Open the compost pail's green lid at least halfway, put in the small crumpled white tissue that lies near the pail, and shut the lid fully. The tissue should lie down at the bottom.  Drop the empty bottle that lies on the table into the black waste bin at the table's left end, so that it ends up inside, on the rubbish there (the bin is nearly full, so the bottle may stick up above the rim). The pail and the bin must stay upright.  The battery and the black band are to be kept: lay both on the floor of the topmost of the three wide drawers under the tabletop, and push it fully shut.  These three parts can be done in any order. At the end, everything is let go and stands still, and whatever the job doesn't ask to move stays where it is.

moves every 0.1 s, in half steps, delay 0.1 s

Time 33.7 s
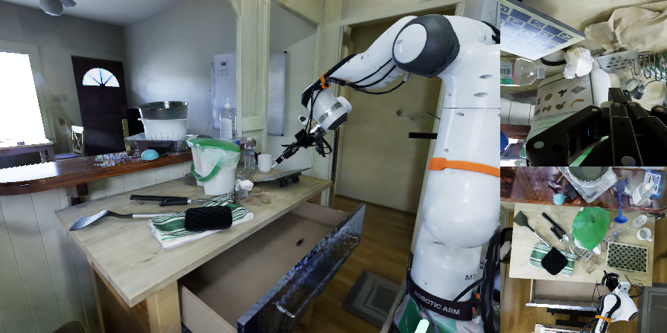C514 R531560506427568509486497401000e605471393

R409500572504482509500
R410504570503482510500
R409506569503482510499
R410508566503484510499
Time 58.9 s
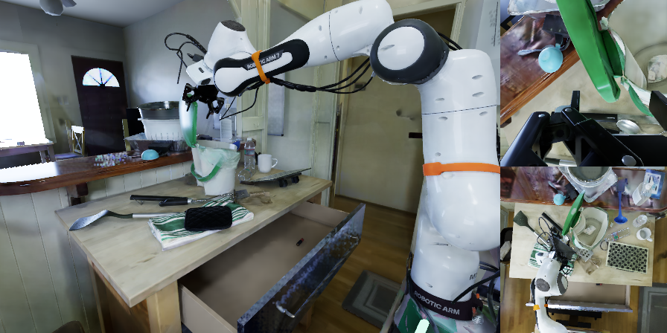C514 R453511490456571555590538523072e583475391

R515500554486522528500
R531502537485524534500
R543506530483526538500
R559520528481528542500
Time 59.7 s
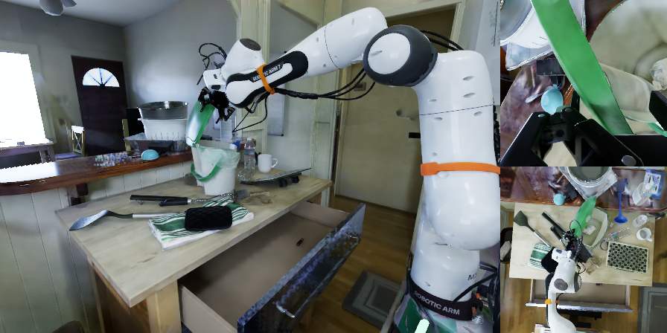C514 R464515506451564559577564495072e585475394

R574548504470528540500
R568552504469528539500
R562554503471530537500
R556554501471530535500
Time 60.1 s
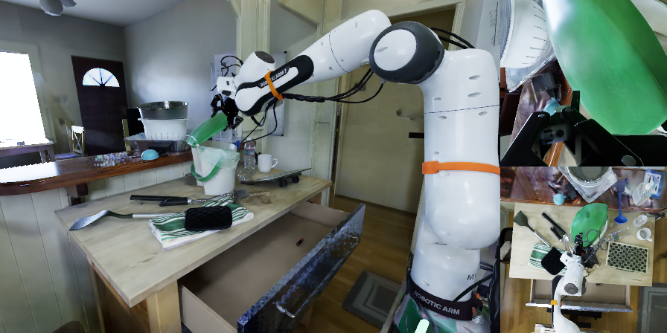C514 R471522509449564557566572479072e588474394

R550554500471530535500
R546556498471530535500
R544558499471532535500
R541560494471530535500
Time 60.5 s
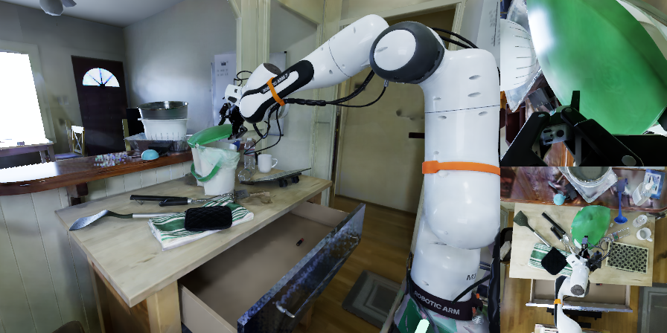C514 R476531511448565555552575460072e589474394

R535560493471530532500
R537556482474528525500
R538550474475524519500
R532534476481518515500
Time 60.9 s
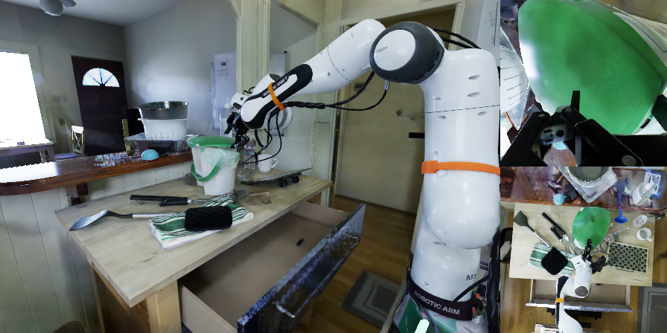C514 R480540510447567552538573444072e589474394

R536516468482514509500
R539502463481512505500
R544498459478510501500
R546496458477510500500
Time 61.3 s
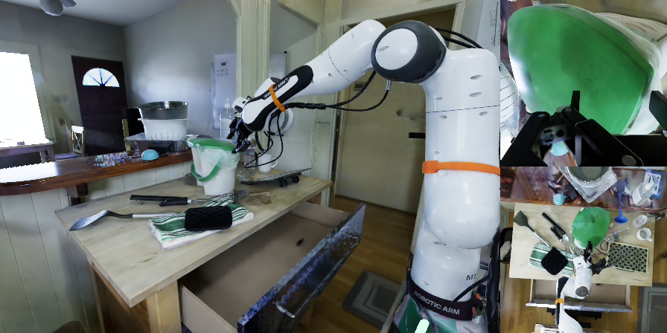C514 R483544507449571548533568435072e590473393

R544496462480508497500
R538500471484508499500
R535502473487506500500
R535504476488506497500
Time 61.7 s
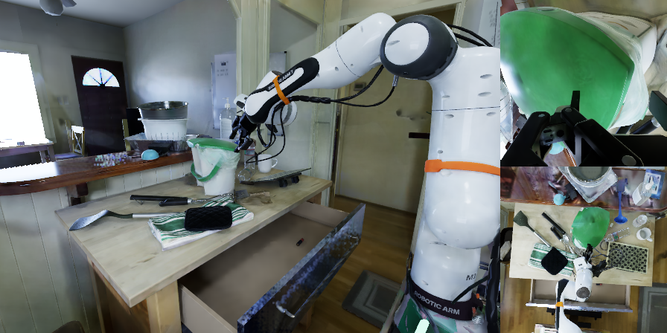C514 R485543504451575544533563429072e593472391

R535506473486506498500
R535502473486508498500
R531500479489508498500
R528498484493506500500
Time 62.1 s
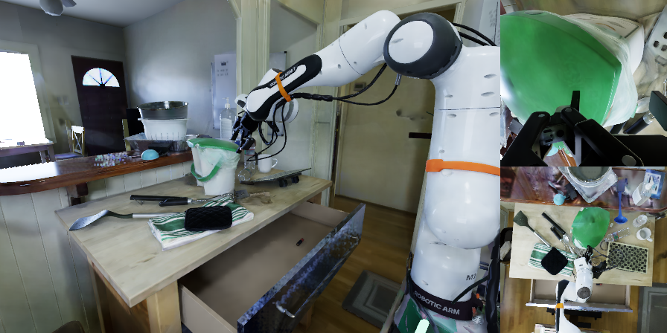C514 R487543502452578541533559426072e594472391

R523498487496506501500
R523500490
R522502489
R520502490
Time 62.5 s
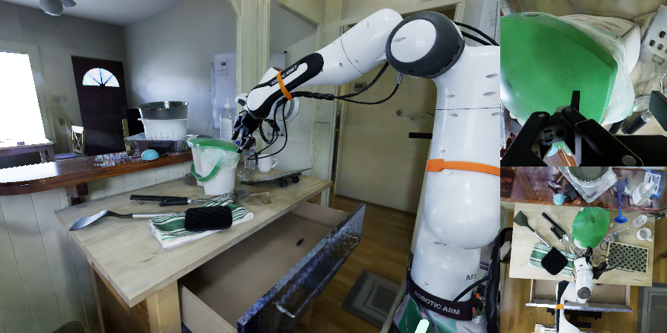C514 R488543502453579540533558425072e595471390

R520502490
R516500491
R508500491
R501500494
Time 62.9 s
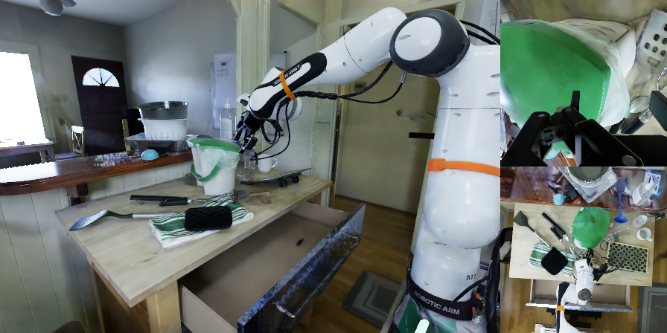C514 R490543501454579540531557424072e596471389

hold
R496500501
R495500504
R495500504
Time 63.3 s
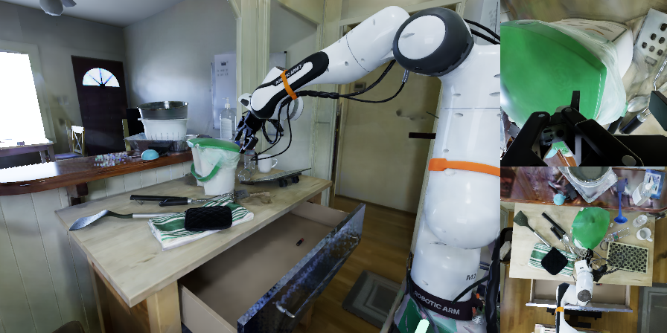C514 R491543500454579540531557424072e597470389

R496500505
R496500505
R496500505
R496500505
R496500505
R509504508490508500491
R523510510480516500491
R535514513468524501482
R542512516461530502489
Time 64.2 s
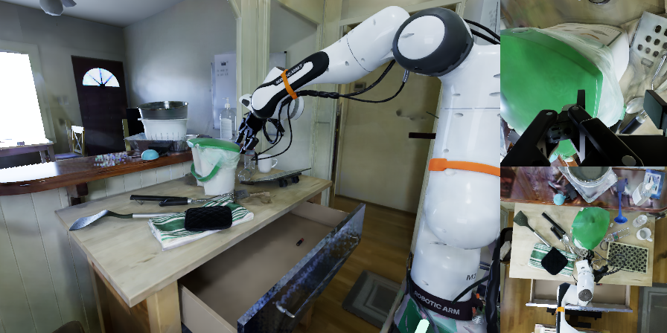C514 R493545500456581538528553420061e597470389

R543512517457534503481
R543512520455536504490
R535518526455536504483
R527524532454536505492
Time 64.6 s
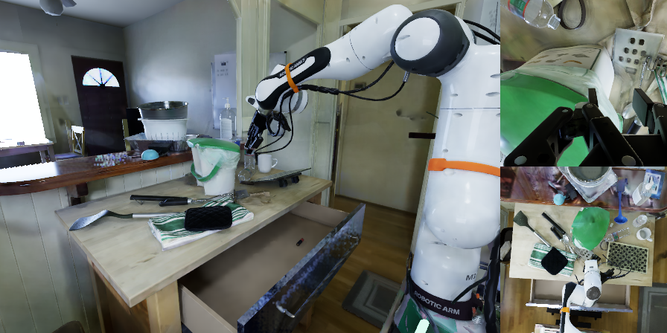C514 R503547502462589526511533406040e597471391

R516532541454536505488
R507536550454536505495
R496542561455536504494
R486546568455534504500
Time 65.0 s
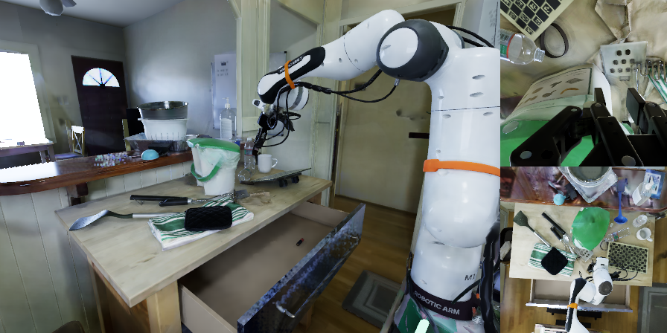C514 R508552506465593513492511401028e593474397

R478550577456534505500
R473552581456534505500
R471552585456534505500
R471552585456534505500
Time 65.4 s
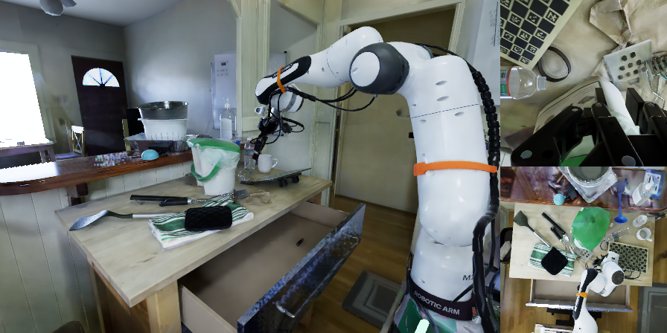C514 R509559514466594501477493403028e586480407

R468552584458532507500
R468554584458532507500
R464560575460528507500
R459564569465526507500
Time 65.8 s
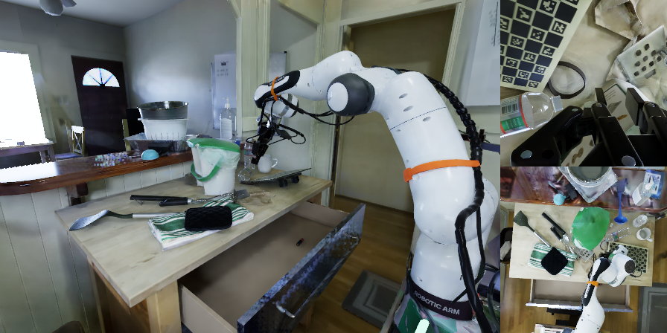C514 R508567523465593488460474412028e580493421

R453570553470520507500
R449570539478516507500
R457548525484510509500
R461540515490506510500
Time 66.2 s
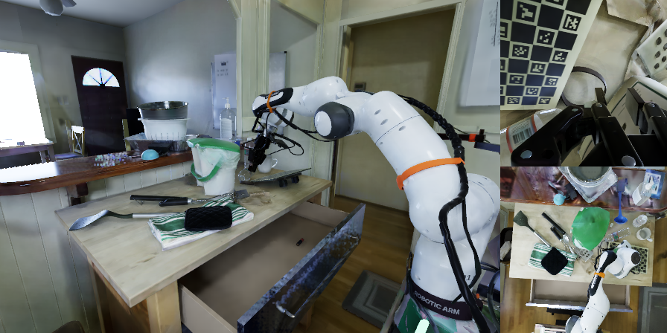C514 R504579529464591480451463421028e576508432

R466528505493502510500
R470522500494502509500
R474518502496502511500
R472518503497502510500
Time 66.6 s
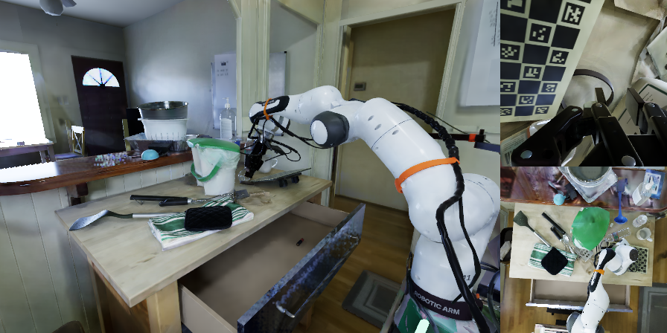C514 R501585529464591478450461422028e574513435

R474516505498504511500
R473516508498504511500
R475516507498504511500
R476516505500504510500
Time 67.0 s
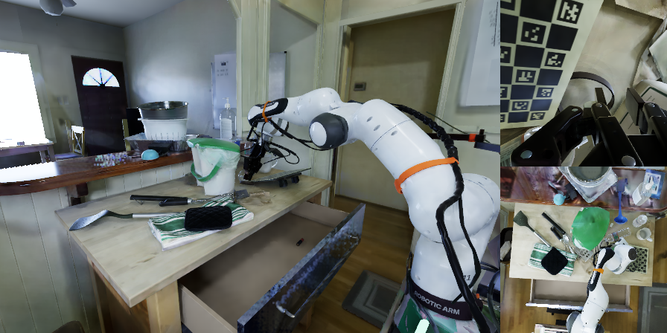C514 R499588528464590477450461423028e574514435

R476516505500504510500
R478512504500504510500
R481508505497504510500
R485504504497504510500
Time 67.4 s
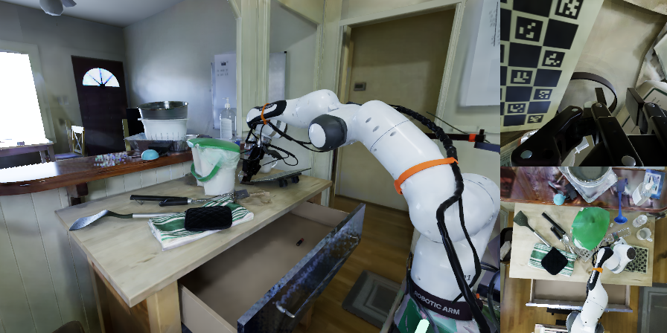C514 R498590528464591478450461423028e573515435

R486500505497504510500
R486498505498504511500
R486498505498504511500
R489500506499502508500
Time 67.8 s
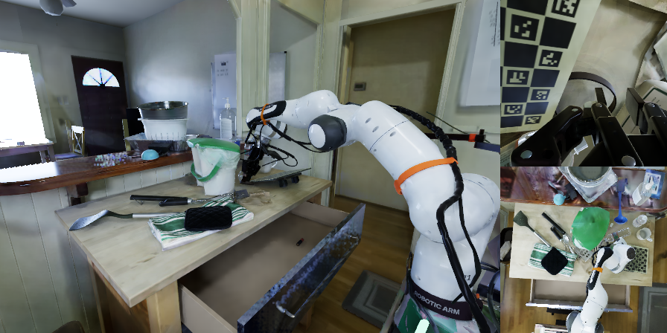C514 R497590528463590478450460423028e573516435

R495502504499502506500
hold
hold
hold
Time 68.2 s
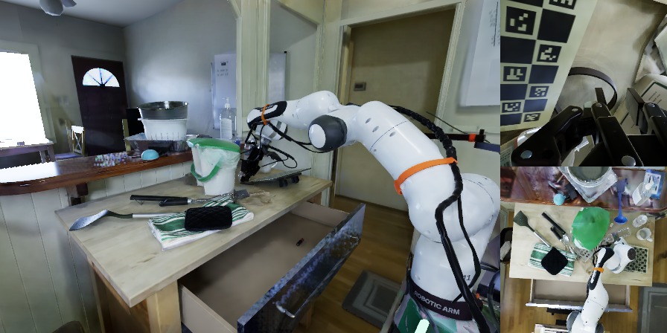C514 R496591529460589478450458424028e573516436

hold
hold
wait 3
R502498499500498500472
R502498499500498500472
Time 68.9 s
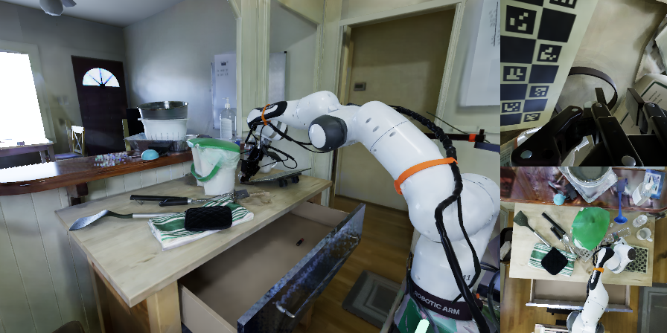C514 R496591529459589478450458424025e573516436

R502498499500498500474
R502498499500500500484
R503498500500500500493
R503498500500500500494
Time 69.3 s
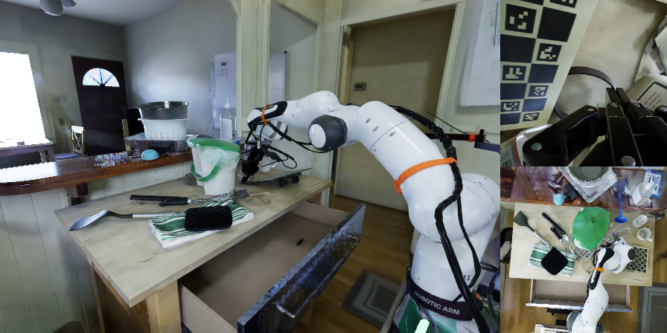C514 R495591529459589478451458423006e573515435

R503498500500500500494
R503498500500500500494
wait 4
R500496483
R496496465
R501484442
R502474420
R519448400
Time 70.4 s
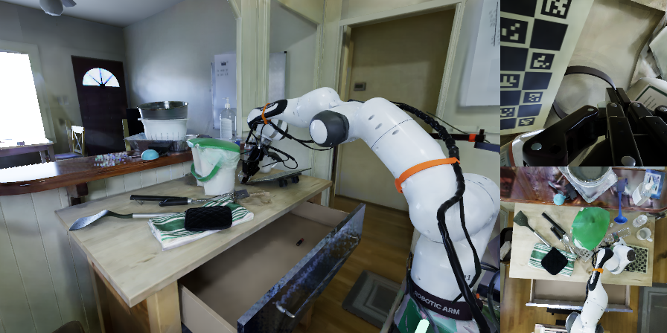C514 R496590525459588478451458424005e574509432

R541426389
R561426391500502497494
R571434398501504494494
R579456405504506492494
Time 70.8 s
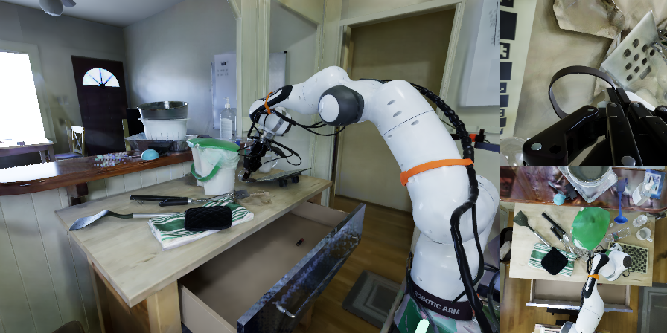C514 R500579512458588477450457425005e578494421

R580474410504506489494
R580488414506510488494
R581494418506512485494
R583500424506514485494
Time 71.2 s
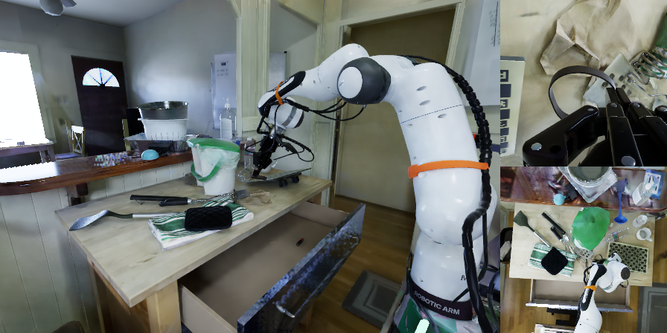C514 R510575503460589479447459426005e585483411

R585500430506514485494
R587504439506514485494
R590506447506514488494
R591508458506514488494
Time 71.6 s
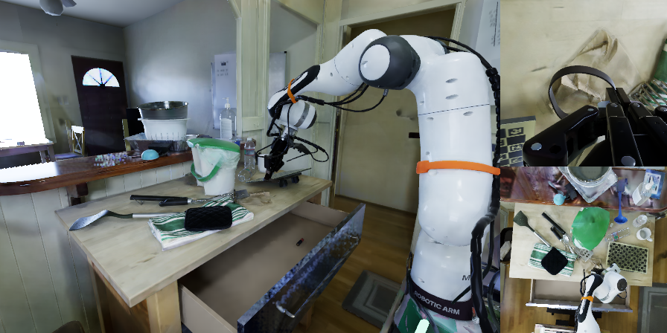C514 R524577492464592483441463428005e594475401

R592510466506514488494
R592514476506512491494
R591516484506510491494
R591518491506510491494
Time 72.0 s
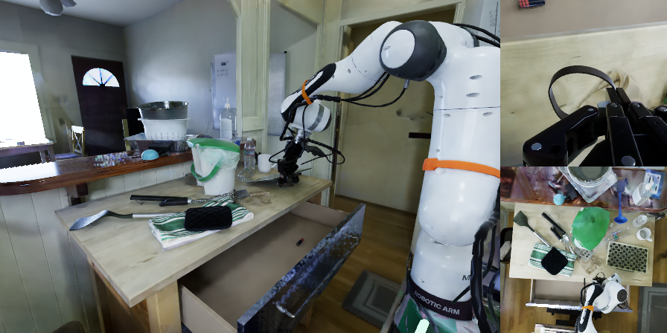C514 R537579488466593485436466431005e600472395

R593518497507508492494
R594518502507506492494
R594518504507504492494
R592526508508504494494
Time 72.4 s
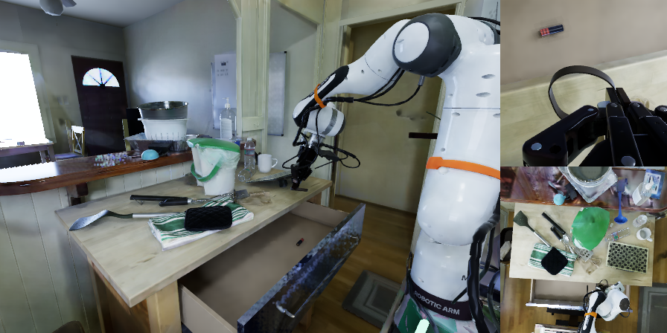C514 R552584485468594487432468434005e606470391

R587532512506502495494
R578546516506502495494
R567558522505500494494
R549570528506500495494
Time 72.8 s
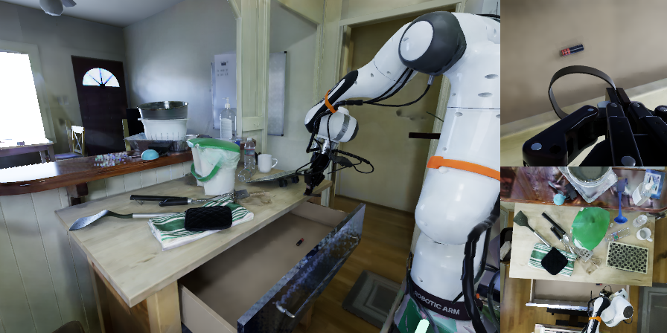C514 R565591484469594488431469435005e608470391

R532582536506500495494
R518594544505500496494
R512600549
R511604552
